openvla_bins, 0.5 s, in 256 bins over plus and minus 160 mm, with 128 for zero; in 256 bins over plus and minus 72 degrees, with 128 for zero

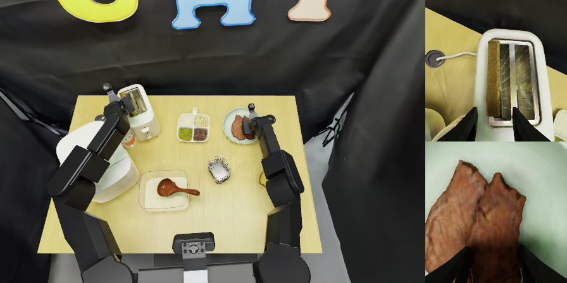R 179 -66 1273, -19 8 98, 97 -13 19, 49. L -381 -152 1081, -16 -26 95, 90 -43 4, 34. Camera 1149, 0 -42 -91

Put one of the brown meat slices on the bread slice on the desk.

128 120 114 134 126 125 118 128 128 128 128 128 128 86
